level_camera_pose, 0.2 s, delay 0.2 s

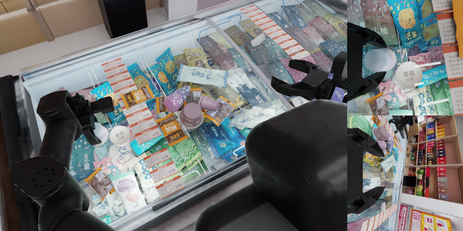R 334 585 523, -65 26 71, 74 0 67, 94. L -303 864 429, 11 99 5, 28 2 -96, 78. Camera 757, 0 86 51, 100 0 0
R583646381435526571574500567094 L424716357511599505528502404078

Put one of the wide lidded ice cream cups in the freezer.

L424720357510599505528502404071
